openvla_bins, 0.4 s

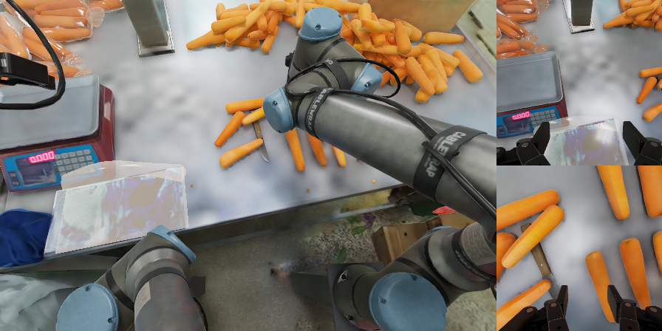R 130 -147 745, -2 39 92, 99 11 -2, 52. L -373 -136 406, -2 -9 100, 100 -2 2, 87. Camera 752, 0 -39 -92

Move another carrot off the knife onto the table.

98 108 144 120 149 187 151 128 128 128 128 128 128 254
